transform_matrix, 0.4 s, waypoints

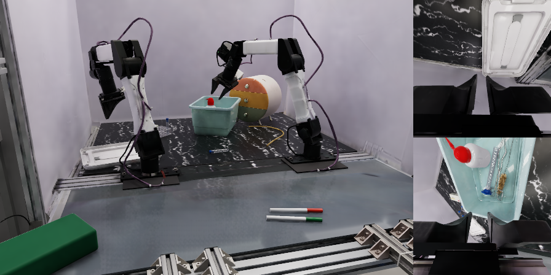R 409 -33 201, 50 20 -84, -55 -68 -49, 42. L 313 462 150, 3 -21 -98, -98 -20 1, 23. Camera -997 335 456, 93 -21 -31, -22 -98 0
right matrix: 0.669 -0.546 0.505 0.409 -0.705 -0.681 0.198 -0.033 0.236 -0.488 -0.840 0.201; gripper: 0.042
left matrix: 0.199 -0.979 0.032 0.313 -0.957 -0.201 -0.208 0.462 0.210 0.010 -0.978 0.150; gripper: 0.023

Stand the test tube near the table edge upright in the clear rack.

right matrix: 0.912 -0.159 0.379 0.268 -0.260 -0.937 0.233 -0.024 0.318 -0.311 -0.896 0.209
left matrix: 0.198 -0.980 0.033 0.313 -0.957 -0.200 -0.208 0.462 0.210 0.010 -0.978 0.150
